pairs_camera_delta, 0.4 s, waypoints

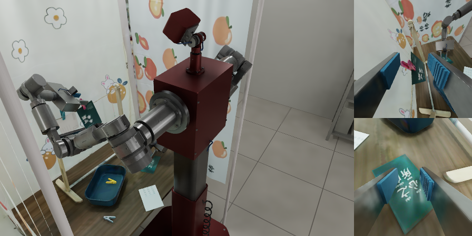R -170 232 1572, -53 85 6, -67 -46 58, 36. L -446 -89 1243, 36 0 93, 72 64 -27, 46. Camera 1142, 0 -82 -58

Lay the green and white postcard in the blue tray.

R: position x=+7 y=+3 z=-6 rotation rx=-4.1 ry=-1.1 rz=+0.7 grip=-1 | L: position x=+0 y=+0 z=+0 grip=-1
